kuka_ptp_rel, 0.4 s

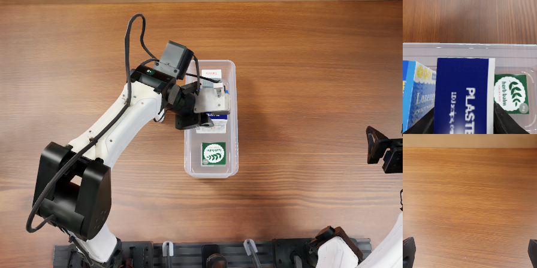R joints -54 55 43 -35 -46 -37, 248 -381 229, 86 4 -51, 3 -100 -2, 94. L joints -26 105 78 -47 31 62, 323 4 134, 0 -58 -82, -100 1 -1, 39. Camera 31 27 911, 30 0 -95, -2 -100 0

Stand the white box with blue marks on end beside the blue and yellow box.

R: GRIP(94.5)
L: PTP_REL {A1 -0.03, A2 1.05, A3 -1.55, A4 2.51, A5 0.04, A6 -0.04}
L: GRIP(34.9)
